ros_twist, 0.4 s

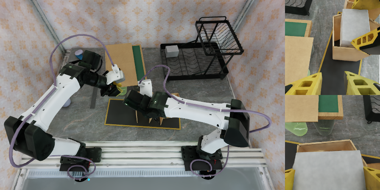R 233 -22 188, 69 6 -72, 10 -99 2, 79. L 262 95 230, 12 -69 -71, -98 -19 2, 30. Camera -131 -2 854, 49 -1 -87, -2 -100 0

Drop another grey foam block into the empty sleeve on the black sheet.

right_twist: {linear: {x: 0.002, y: 0.002, z: -0.001}, angular: {x: -0.01, y: 0.00, z: 0.00}}
right_gripper: {position: 0.076}
left_twist: {linear: {x: 0.000, y: 0.000, z: 0.000}, angular: {x: 0.00, y: 0.00, z: 0.00}}
left_gripper: {position: 0.031}
